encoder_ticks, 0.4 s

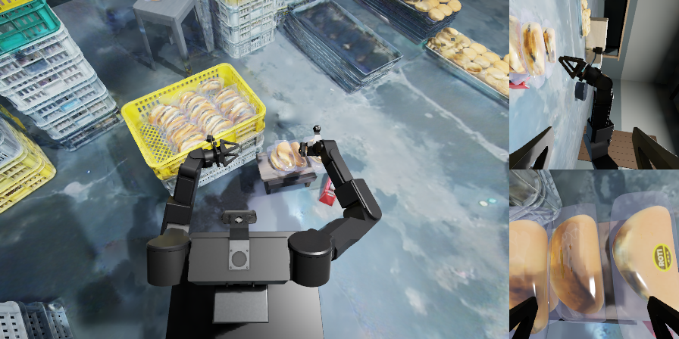R joints -44 43 43 -76 -69 -11 63, 557 -316 329, 42 25 -87, 13 -97 -21, 96. L joints 29 -12 -13 105 107 47 -55, 470 29 481, 31 -94 -13, 10 -10 99, 68. Camera -126 -44 1445, 46 0 -89, -1 -100 0
1543,2540,2537,1182,1267,1926,2770,96,2381,1908,1903,3238,3263,2577,1424,68

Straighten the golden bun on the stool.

1550,2503,2537,1089,1274,1829,2785,100,2381,1908,1903,3238,3263,2577,1424,68
